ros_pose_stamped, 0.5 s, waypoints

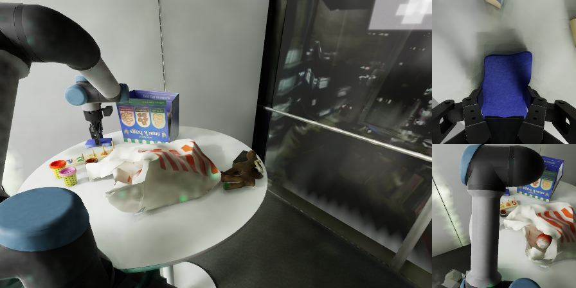R 523 -518 22, 0 0 -100, -61 79 0, 54. Camera -356 137 474, 34 -84 -43, -92 -39 3
pose: {position: {x: 0.5230, y: -0.5184, z: 0.0222}, orientation: {x: 0.324, y: -0.946, z: -0.001, w: 0.001}}
gripper: {position: 0.0541}

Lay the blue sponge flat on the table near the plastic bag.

pose: {position: {x: 0.4904, y: -0.4752, z: 0.0895}, orientation: {x: 0.325, y: -0.946, z: -0.001, w: 0.000}}
gripper: {position: 0.0143}
